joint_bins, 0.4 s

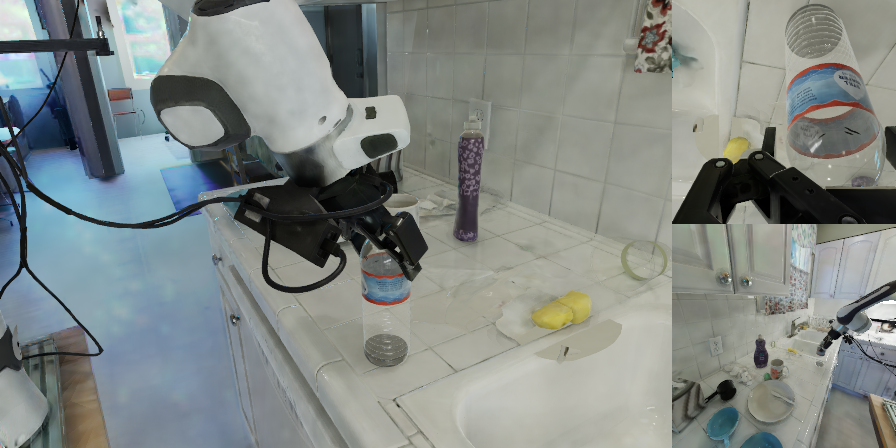R joints 24 -10 -58 -141 28 156 -66, 482 -282 139, 49 6 -87, -13 99 0, 79. Camera 168 -688 405, 47 79 -38, 85 -53 -6

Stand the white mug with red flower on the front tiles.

87 95 159 122 73 111 168 226
